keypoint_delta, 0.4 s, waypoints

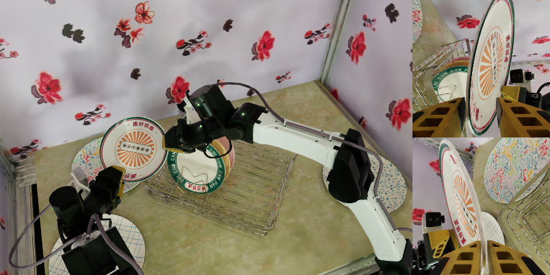R -102 735 651, -83 55 10, 55 76 35, 4. L -213 766 580, 43 9 90, 13 -99 3, 31. Camera 964, 0 73 68, 100 0 0

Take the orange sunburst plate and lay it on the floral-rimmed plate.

R499501502504507500500500498 L498508505490526503498472504
